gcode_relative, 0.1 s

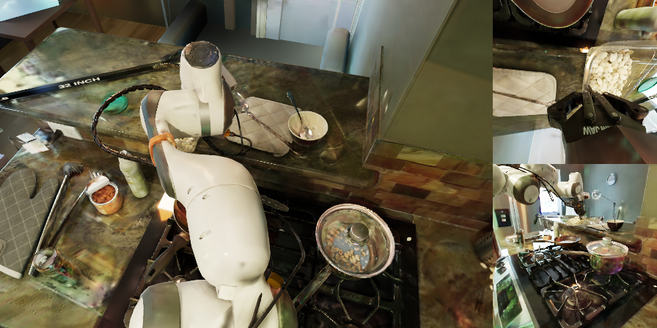R 805 316 231, 34 24 -91, -19 96 18, 3. Camera 219 2 896, 57 17 -80, 30 -95 1

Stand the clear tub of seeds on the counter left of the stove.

G91 G1 X-1.5 Y-0.2 Z7.8 A0.0 B0.0 C0.0 S0.4
